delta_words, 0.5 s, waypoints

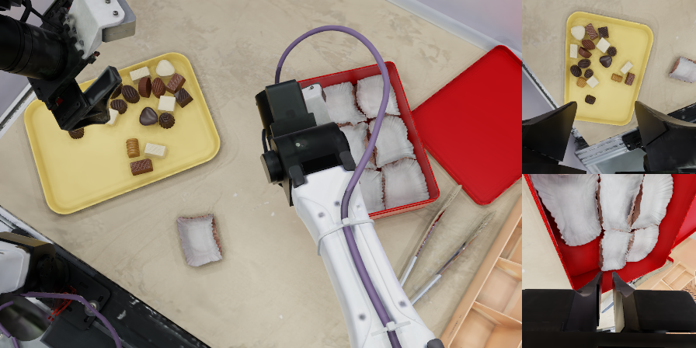R 121 673 169, 40 87 28, 87 -46 19, 13. L -238 572 280, 42 88 24, 52 -1 -85, 87. Camera 751, 0 96 27, 100 0 0

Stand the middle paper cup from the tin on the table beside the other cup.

R right 6 down 31 away 2 tipaway 1 tipright 3 open 1
